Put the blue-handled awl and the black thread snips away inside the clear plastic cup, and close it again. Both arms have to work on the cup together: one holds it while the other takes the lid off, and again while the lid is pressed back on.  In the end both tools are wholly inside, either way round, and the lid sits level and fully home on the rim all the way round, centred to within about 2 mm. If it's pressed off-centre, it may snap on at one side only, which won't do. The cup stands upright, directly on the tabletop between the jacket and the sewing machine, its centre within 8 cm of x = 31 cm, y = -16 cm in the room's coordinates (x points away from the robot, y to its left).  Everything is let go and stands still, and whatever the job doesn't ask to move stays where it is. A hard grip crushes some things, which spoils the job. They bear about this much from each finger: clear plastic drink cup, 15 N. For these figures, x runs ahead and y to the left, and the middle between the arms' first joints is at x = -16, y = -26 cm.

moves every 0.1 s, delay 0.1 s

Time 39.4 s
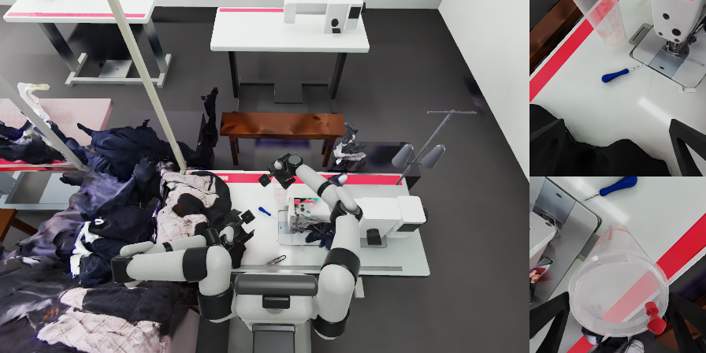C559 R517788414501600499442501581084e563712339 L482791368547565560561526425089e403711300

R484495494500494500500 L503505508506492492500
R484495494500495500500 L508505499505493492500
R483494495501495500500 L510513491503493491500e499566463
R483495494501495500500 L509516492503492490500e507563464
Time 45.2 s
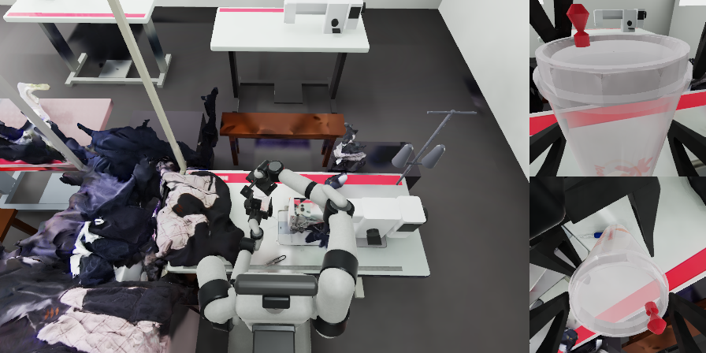C559 R496786404500600500426500567084e557709340 L498801404527508596596499473084e464783275

L500499502500501500495
L499499502500500500495
L499500501500500500495
L499500501500500500495
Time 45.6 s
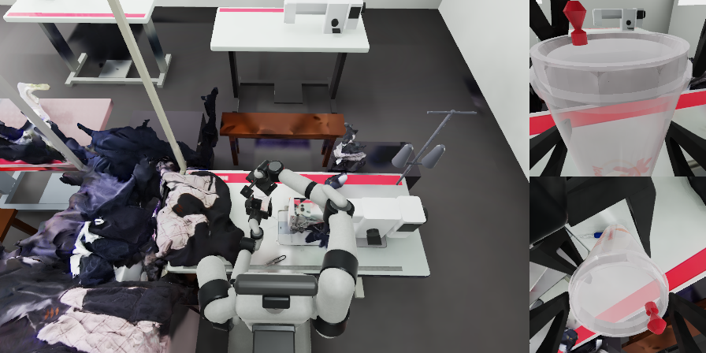C559 R496786404500600500426500567084e557709340 L498801404527508596596499473077e464783275

hold
hold
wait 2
L500500500500500500495
L500500500500500500495
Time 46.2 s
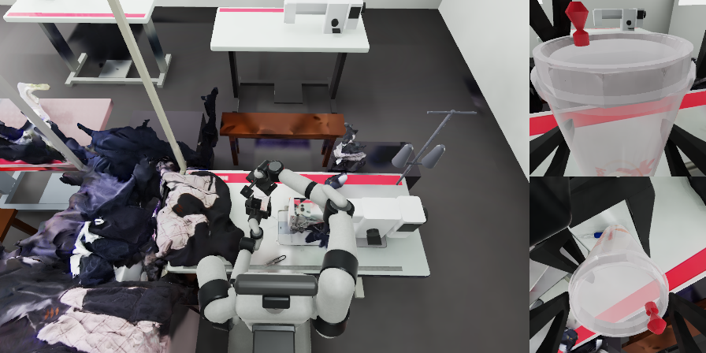C559 R496786404500600500426500567084e557709340 L498801405527508596596500473073e464783275

L501500500500500500495
L500500500500500500495
L500500500500500500495
L500500500500500500507
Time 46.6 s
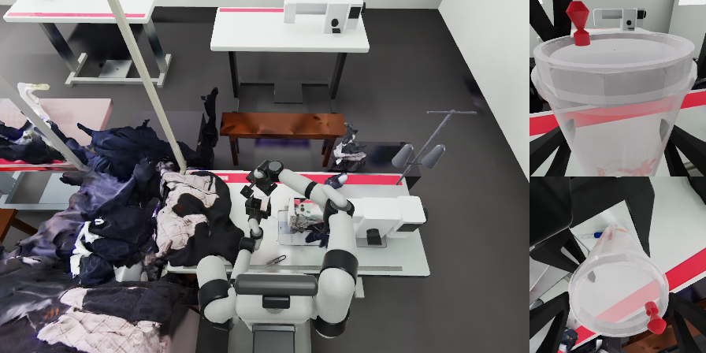C559 R496786404500600500426500567084e557709340 L498801405527508596596500473072e464783275

hold
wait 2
R500495500
R499490500
R500486501
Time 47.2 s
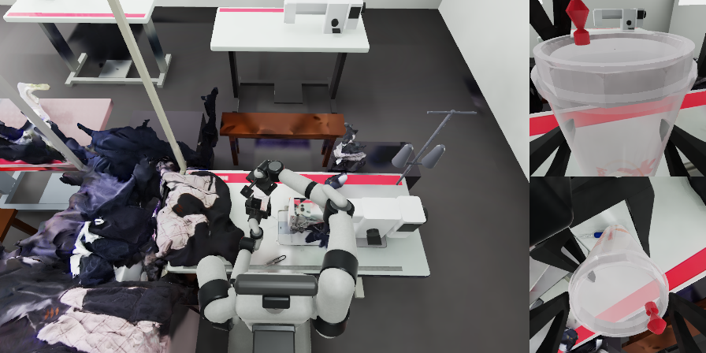C559 R496786404500600500426500567084e557708340 L498801405527508596596500473072e464783275

R500483500
R502483499
R503484499
R505484501
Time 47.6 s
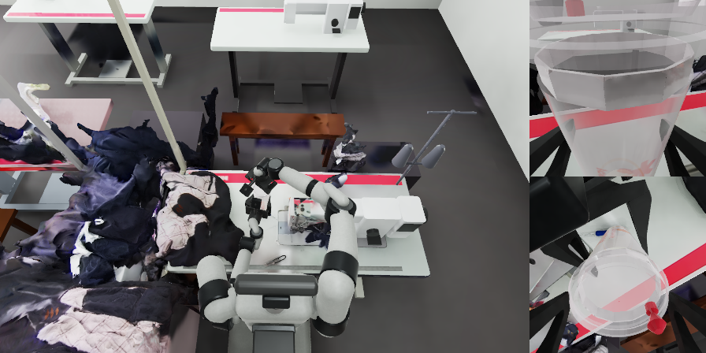C559 R496781403501600500425500566084e558706340 L498800405527507596596500473072e464783276

R506483503
R506483502
R505484502
R504490502e500490498
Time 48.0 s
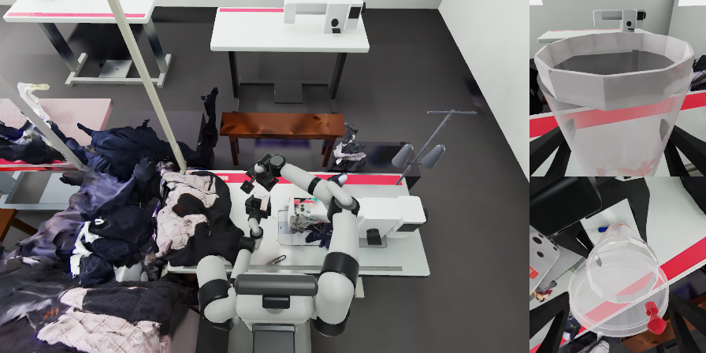C559 R497775403501600500425500566084e559703339 L498800405527508596596500473072e464783276

R503496501e499492499
R503498502
R502501500
R502501501
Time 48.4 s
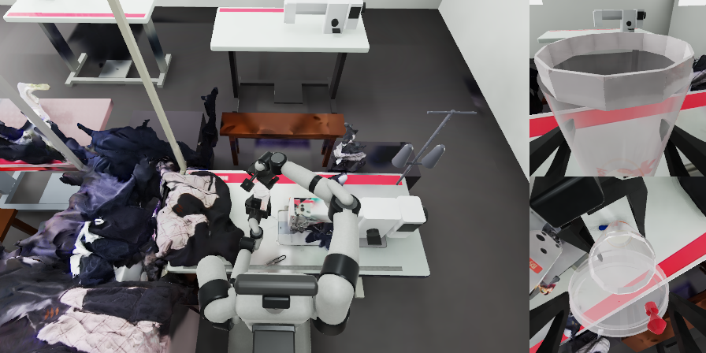C559 R498772404500600500425500567084e559700339 L498800405527508596596500473072e464783276

R502500501
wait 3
R505501499e503497499
R518502496501499499500e511489495
R538503491502499497500e521479488
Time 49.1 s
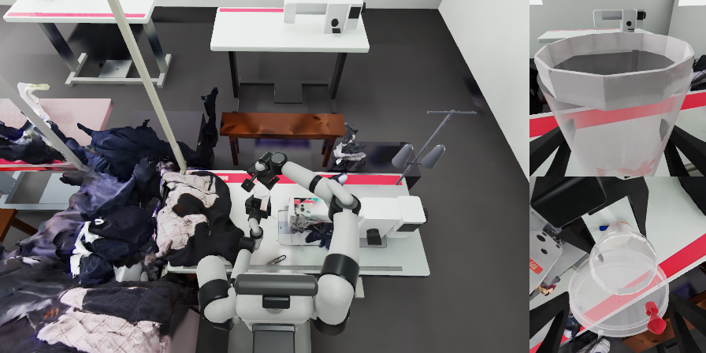C559 R499773403500600500425500566084e561699338 L498800405527508596596500473072e464783276

R556503486503501496500e530469481
R569502481502504497500e534463473
R575500475501507499500e535461467
R573497471500510501500e533463462
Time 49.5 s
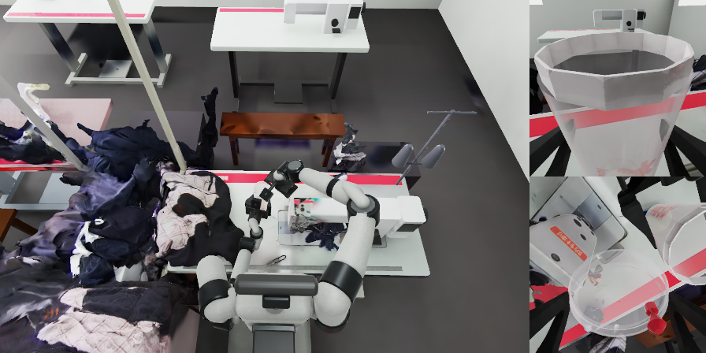C559 R521777394504600501426502568084e571688330 L498800405527508596596500473072e464783276

R563495469500512503500e528468462
R547494473500511503500e521476467
R527495483500507503500e513486479
R509496494e505494491
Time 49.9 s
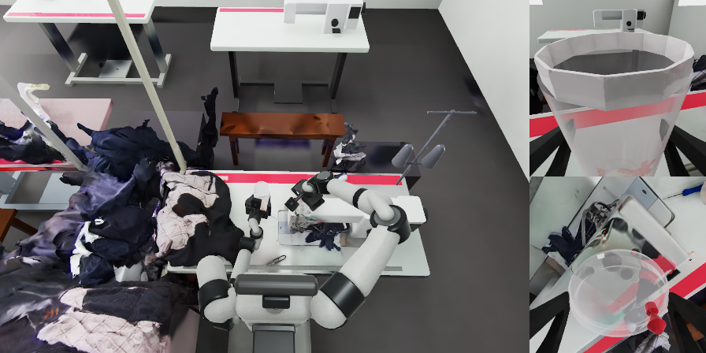C559 R544776381501600499438501578084e581677317 L498800405527508596596500473072e464783276

R499498498
R497500498
R498501498
hold
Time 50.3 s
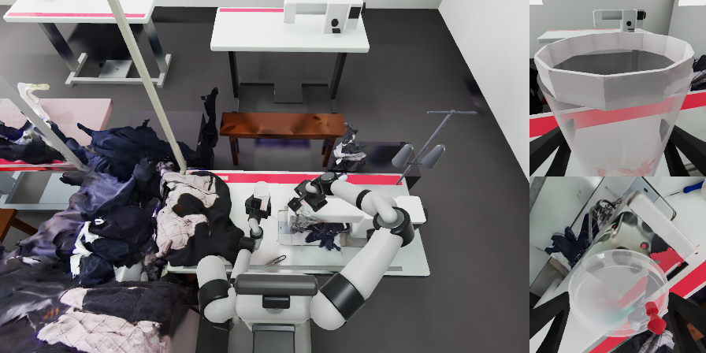C559 R545776381500600500439500579084e582675315 L498800405527508596596500473072e464783276

hold
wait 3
R500504500
R500509500
R500512500
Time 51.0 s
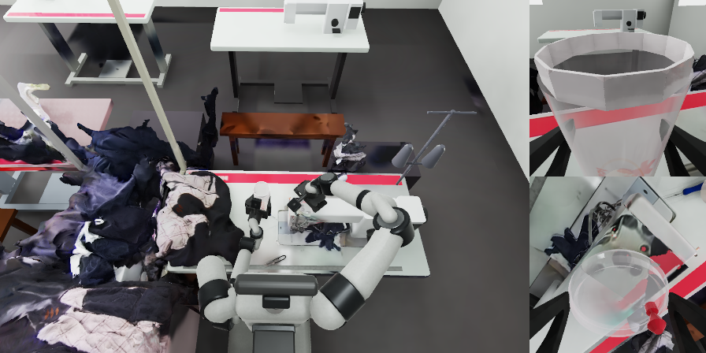C559 R545776380500600500438500579084e582676315 L498800405527508596596500473072e464783276

R500515499
R502510501500500499514
R503505501500500499506
R503501502501500499505
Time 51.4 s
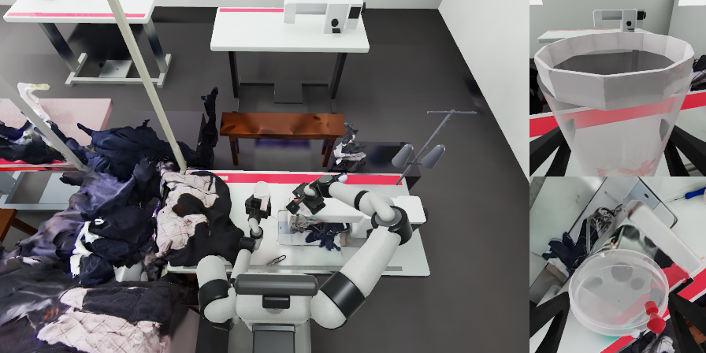C559 R544780380499600499438500578086e581677316 L498800405527508596596500473072e464783276

R503501502
R503501502
R502501502
R498497498 L498494500500501501500
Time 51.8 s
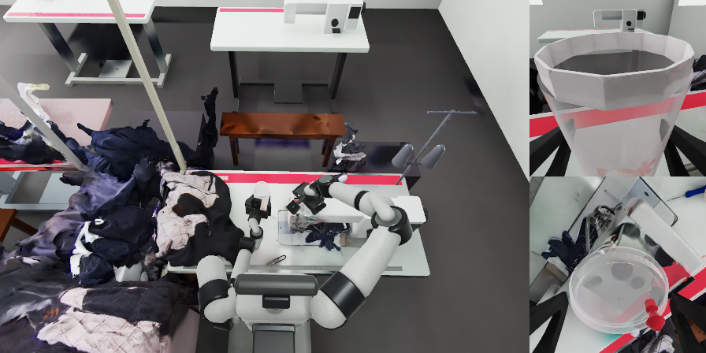C559 R544780380500600500438500578088e581677316 L498800405527508596596500473072e464783276

R495494495 L495489500
R492492492 L493482501502501502500
R491490493 L491475502504501501500
R493490493 L492477502503501501500
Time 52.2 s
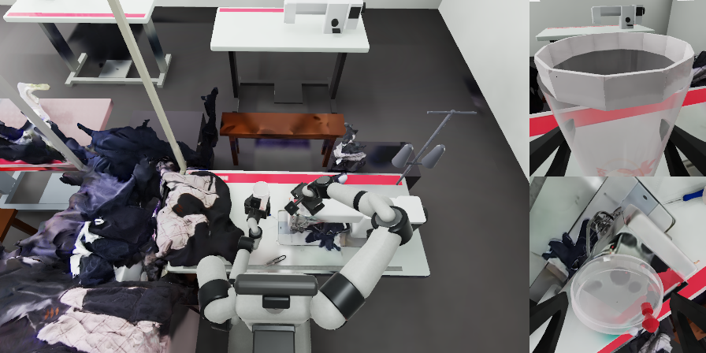C559 R542778379500600501438499578088e581676316 L496799404528510595596501472072e462783275

R493490492 L492477502503500502500
R493491491 L493477501503501502500
R492493491 L491481501504501503500
R491494490 L490485501505502504500
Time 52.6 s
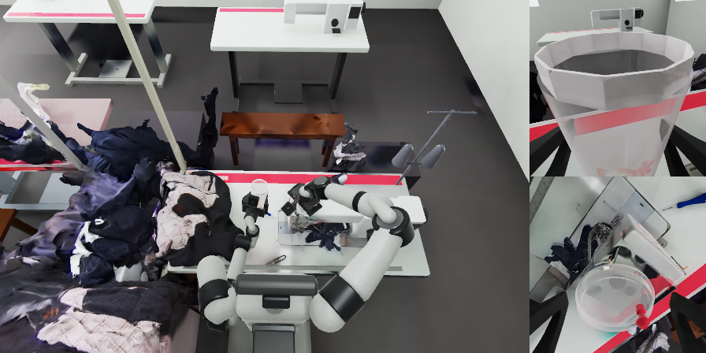C559 R538775376500600501438499578088e580673314 L494794404529509595595504471072e460783274

R490495488 L492487501505503505500
R489495488 L492483502506503505500
R489496489 L492481503507502505500
R489495490 L492481503507502505500
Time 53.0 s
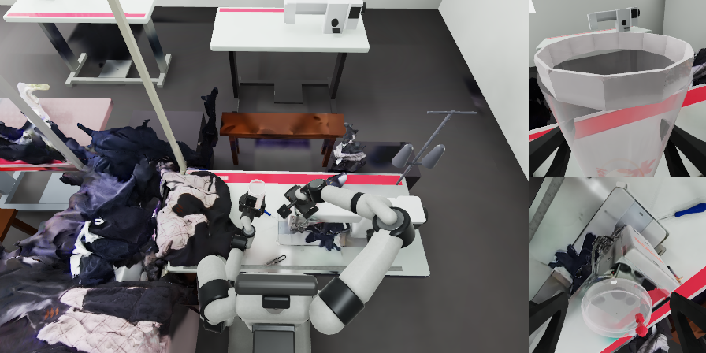C559 R535773373500600501438499579088e580672313 L491794404531509595594510468072e456783274

R491497491 L494484502505502504500
R490497491 L494484502505502504500
R490496490 L494484502506503505500
R487495489 L493484502506503505500
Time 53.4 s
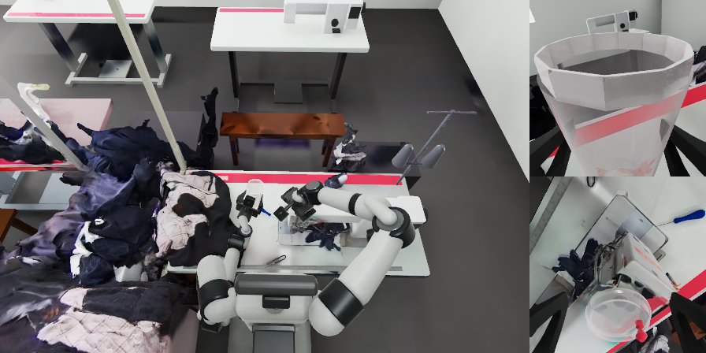C559 R531772370500600501438500579088e579670312 L489793404533507594593516466072e454782274

R487496489 L493485502506503505500
R487496489 L494485502506503506500
R486495490 L493486502506503506500
R489496493 L496488502505502504500
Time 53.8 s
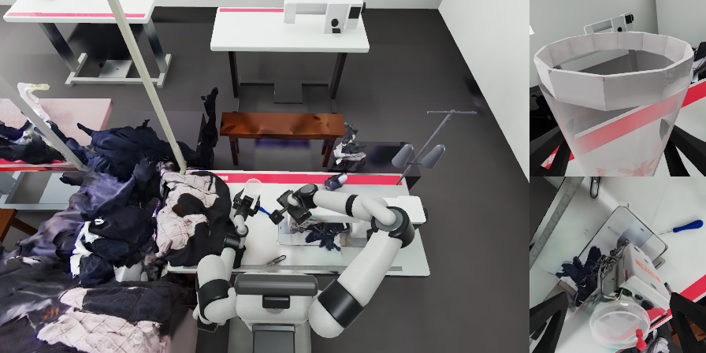C559 R527771366501600500438500579088e578669312 L486791405536505593590524464072e450782275

R490497493500499500495 L493488502507503507500
R490498493500499500495 L489489501508505510500
R489498493500499501495 L486491501507505511500
R492498496500500501495 L487496501507505511500
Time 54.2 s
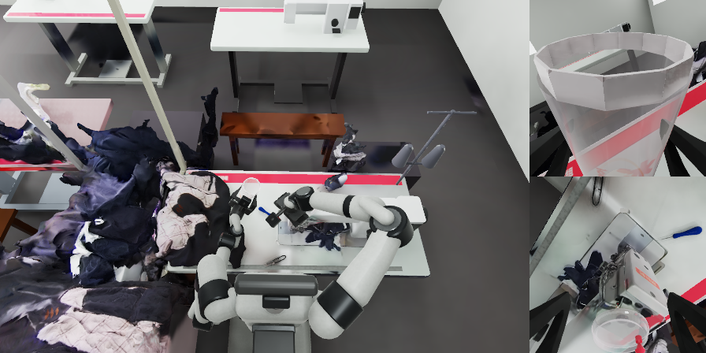C559 R524770363501600500438501578084e577668312 L482787405540500592585536462072e446780275

R496498498500500500495 L487498501507506512500
R497498499500500500495 L487498501506505512500
R497498499500500500495 L488496501506505511500
R497499498500500501495 L488496501507506512500
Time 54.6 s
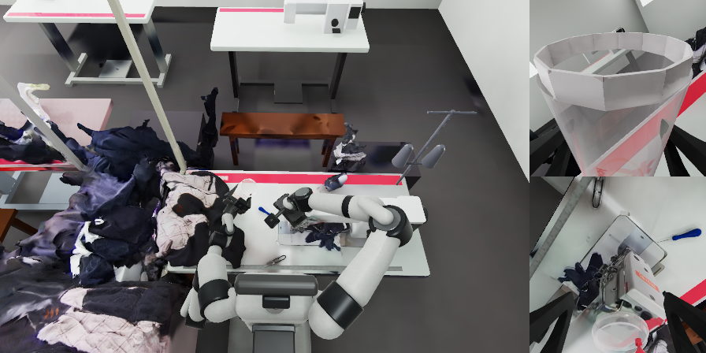C559 R524771363501600500438501579077e576668312 L478786405546499589576551461072e440778277

R498499498499500501495 L486498501506505511500
R498499499500500500495 L487497501506505511500
R499499500500500500495 L488496501507506512500
R500499500500500500495 L486497502506505511500
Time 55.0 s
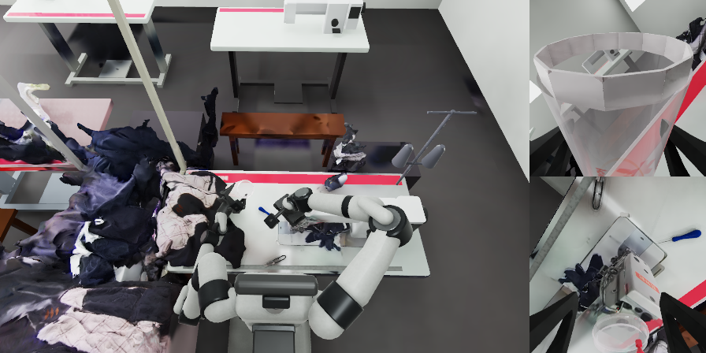C559 R523770362501600500438501579070e576668312 L473785405553498585565565461072e435776279

R499500500500500500495 L487496501506505510500
R500500500500500500495 L490497500505505510500
R500499500500500500495 L489498501505504509500
R500499500500500500495 L491497501505504508500
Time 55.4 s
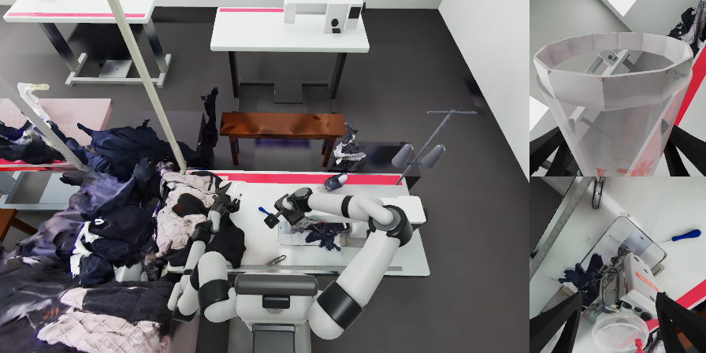C559 R523770362501600500438501579063e576668312 L468785405558499581554576463072e430773282

R499500500500500500495 L491497501504503507500
R499500500500500500495 L491496501504503507500
R500500500500500500495 L491496501504503506500
R500500500500500500495 L491496502504502506500
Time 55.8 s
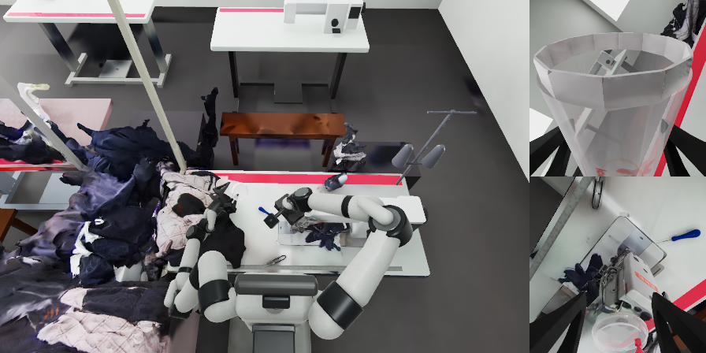C559 R523770362501600500438501579056e576668312 L466784405562500578545582464072e427771284

R500500500500500500495 L492496502504502505500
R500500500500500500495 L493495501504502504500
R500500500500500500495 L494496501503501504500
R500500500500500500495 L494496501503501503500
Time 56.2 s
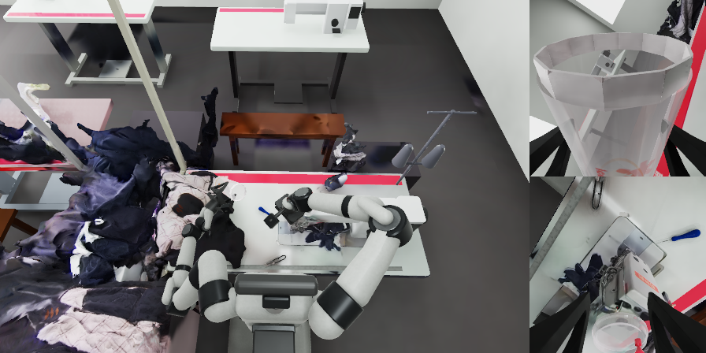C559 R523770362501600500438501579049e576668312 L464784405564501577539586466072e426769286

R500500500500500500495 L494496501503501503500
R500500500500500500495 L492496502503501504500
L493496501504502504500
L493496501504502504500
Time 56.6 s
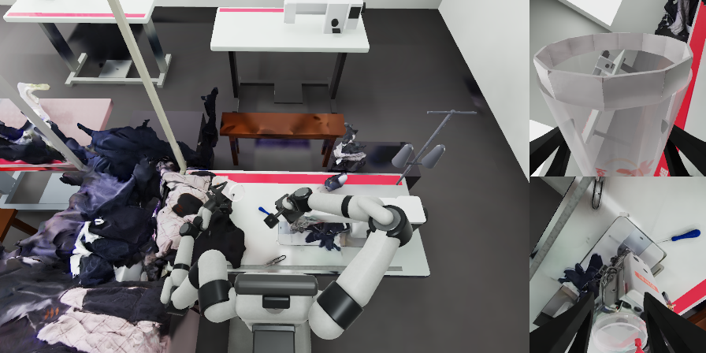C559 R523770362501600500438501579042e576668312 L462784405566502575534588468072e424768286

L493496501503501504500
L493495501503501504500
L494495501504502504500
L494496501503502504500
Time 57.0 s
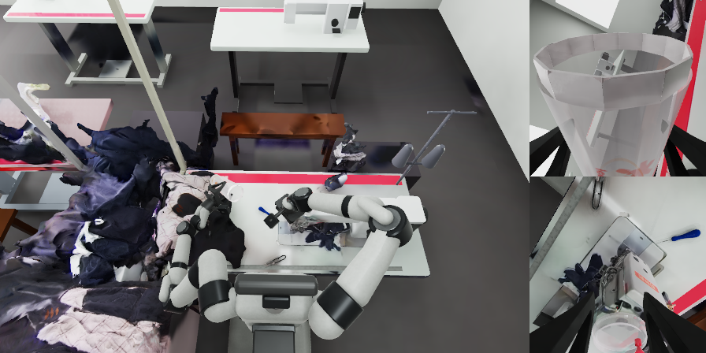C559 R523770362501600500438501579042e576668312 L460784405567503574529591470072e423767288

L495496501502501502500
L496496501
L498498501
L498497501
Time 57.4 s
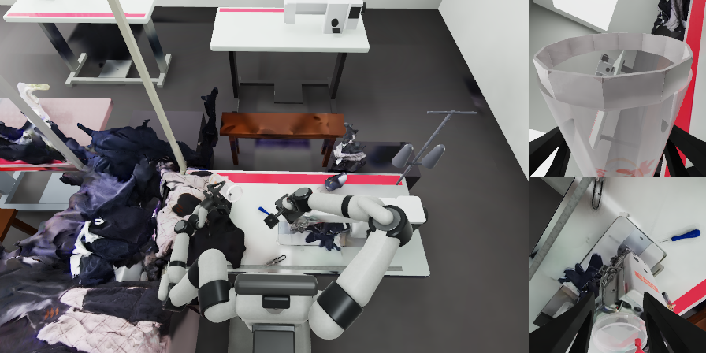C559 R523770362501600500438501579042e576668312 L459784405568504573527592471072e423766289

L498496501
L499496501
L498498501
hold
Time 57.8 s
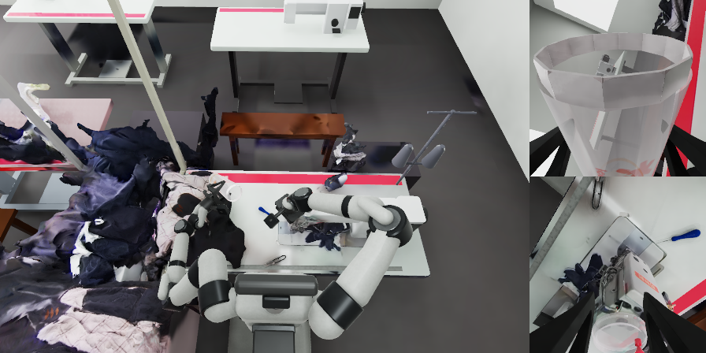C559 R523770362501600500438501579042e576668312 L459783406568503573527592471072e423766289

hold
R499503500e500502502
R498514500499503500500e498507509
R496528499499506500500e494515518
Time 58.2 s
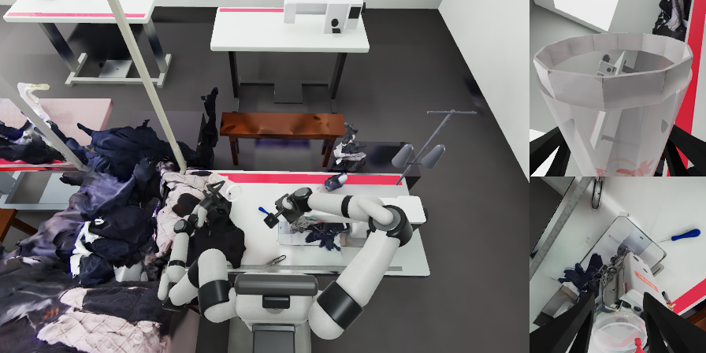C559 R523771362501600500439501579042e576669313 L459783406568503573527592472072e422766289

R494543496499508499500e491525527
R495553493499509497500e487533531
R495562486498510496500e484540534
R494565480499509495500e481547533
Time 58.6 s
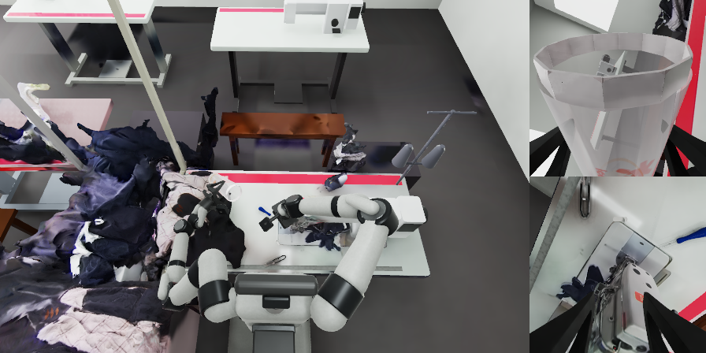C559 R520786362503600501449500586042e572678323 L459783406568503573527592472072e422766289

R491563475501508493500e479552530
R490560469501506492500e476555525
R487554464502503493500e475555519
R487545464503502493500e475552513
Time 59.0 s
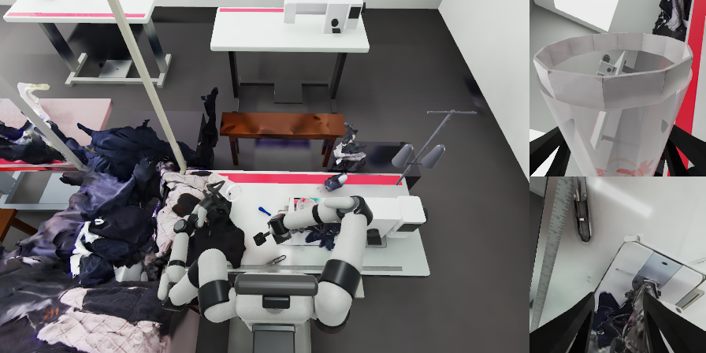C559 R516809354513599504459502591042e564697334 L459783406568503573527592472072e422766289

R486536465503500493500e475548508
R486527468503499494500e477542504
R488520472503498495500e480535501
R491513479503498496500e485526499
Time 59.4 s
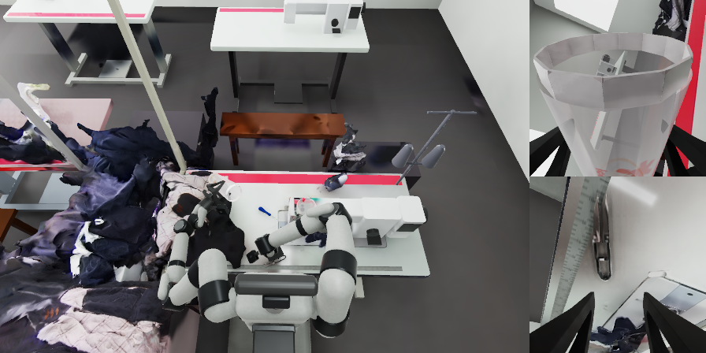C559 R511822342522597509460500592042e555715338 L459783406568503573527592472072e422766289

R495508487502499498500e491516499
R499505494e496507499
R503504499
R504503500
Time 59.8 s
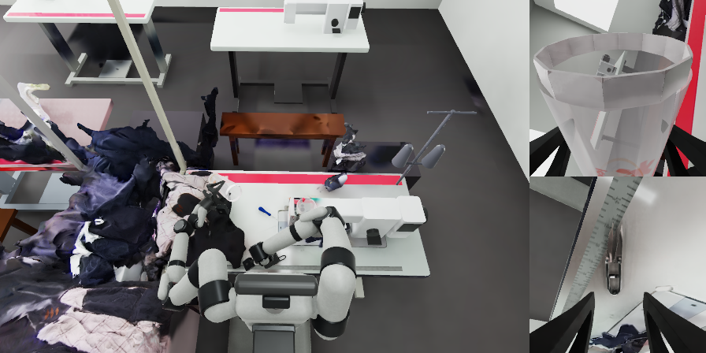C559 R508824338524596512459499591042e551721338 L459783406568503573527592472072e422766289

R503502499
R503502499
R503502499
R502502499
hold
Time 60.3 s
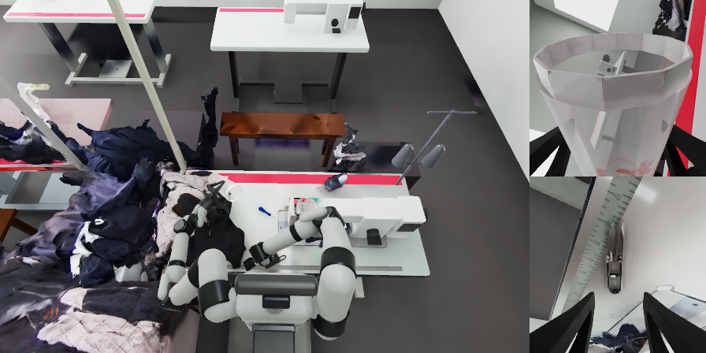C559 R508824338524596512459499591042e551721338 L459783406568503573527592472072e422766289

hold
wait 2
R500506499
R500512498
R499515497
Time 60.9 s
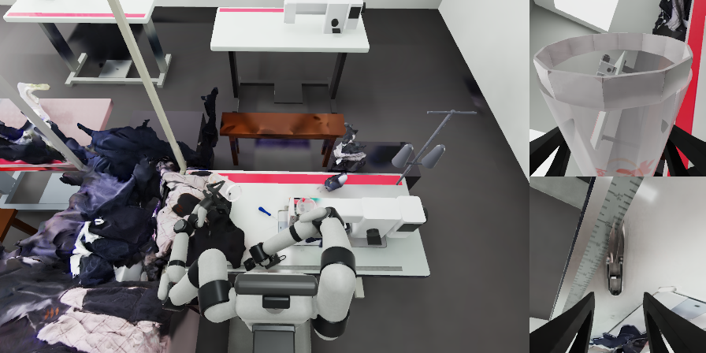C559 R509826338525596512460500591042e551722337 L459783406568503573527592472072e422766289

R497515497500500500500
R496514498
R496513498500500501500
R497513499
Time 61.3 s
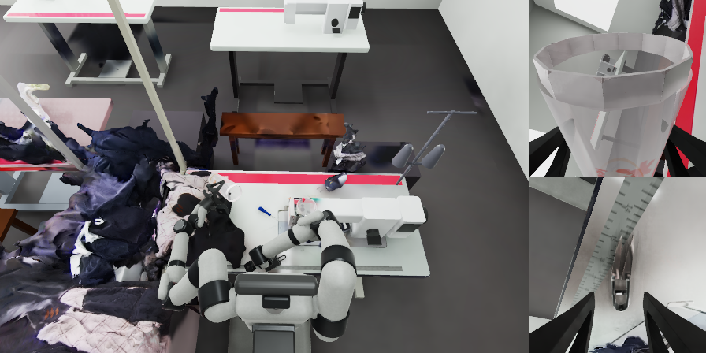C559 R509832336527596511461501592042e549727336 L459783406568503573527592472072e422766289

R497514500
R497510500e494503499
R497506501e495500500
R497503501
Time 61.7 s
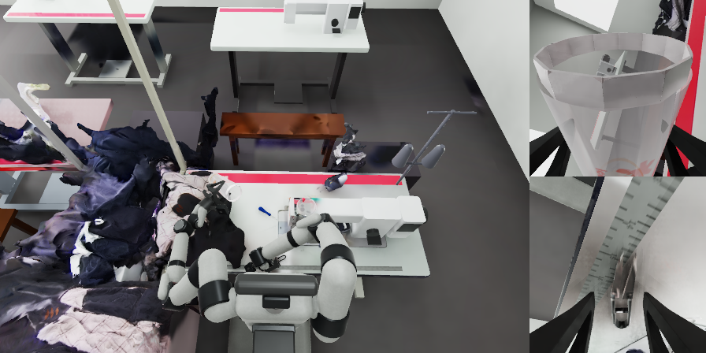C559 R509837336526596511460500592042e548730336 L459783406568503573527592472072e422766289

R498501502500500501492
R499500501500500501492
R499500500500500501485
R499500500500500501485
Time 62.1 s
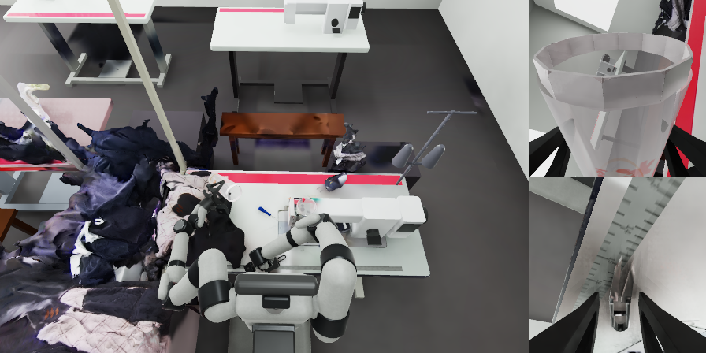C559 R509837336526596511460500592031e547730336 L459783406568503573527592472072e422766289

R499500501500500500485
R499500501500500500487
R499500500500500500488
R500500500500500500492
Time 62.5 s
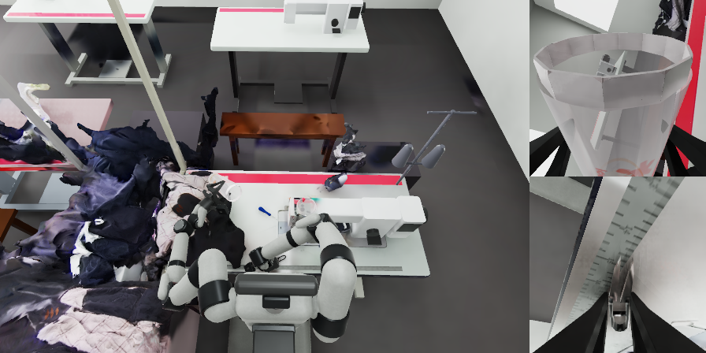C559 R508837336526596511460500592019e547730336 L459783406568503573527592472072e422766289

R500500500500500500492
R499494500500500500492
R499488500
R501484500
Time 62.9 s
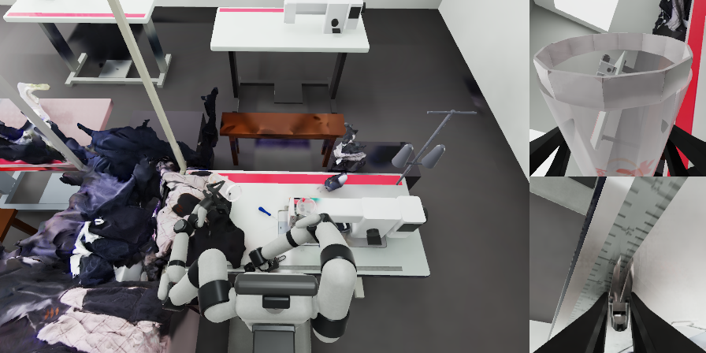C559 R508836336525596511460500592019e548729336 L459783406568503573527592472072e422766289

R502483503
R503488504
R502488503
R502486503
